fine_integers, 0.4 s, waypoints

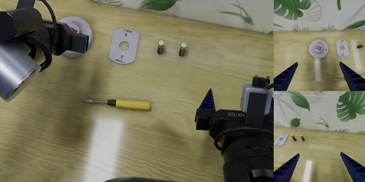R 398 -153 148, 87 4 -49, 5 -100 0, 103. L 487 211 162, 60 -6 -80, -10 -100 0, 103. Camera 123 10 885, 33 4 -94, 11 -99 0
39763,-15325,14822,-26932,-650,-15742,10259,48707,21143,16206,29454,-1425,9883,10287

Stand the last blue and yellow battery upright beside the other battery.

39763,-15325,14822,-26937,-643,-15743,10340,40746,24112,17806,29130,-1132,10912,10340
